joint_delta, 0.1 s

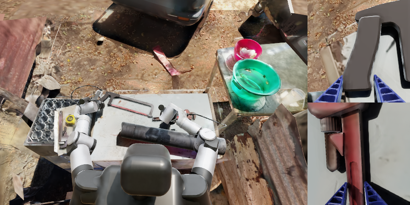R joints -67 -36 63 -74 -47 77 52, 495 -179 24, 29 -24 -93, -96 -8 -28, 26. L joints -56 39 -26 -27 63 37 127, 613 398 18, 62 -2 -78, -31 -92 -23, 45. Camera 23 -49 1208, 45 1 -89, 3 -100 0

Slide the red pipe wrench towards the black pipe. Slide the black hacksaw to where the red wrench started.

R518501482478521523510482 L500500500500500500500480
